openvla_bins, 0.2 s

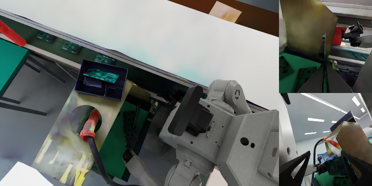R 153 44 1006, -79 11 -60, -52 -64 57, 88. L -34 245 1096, 24 -96 14, 96 21 -20, 2. Camera 1275, 0 -27 -96

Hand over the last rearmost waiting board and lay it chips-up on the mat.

128 128 128 128 128 128 255 120 135 133 119 105 115 0
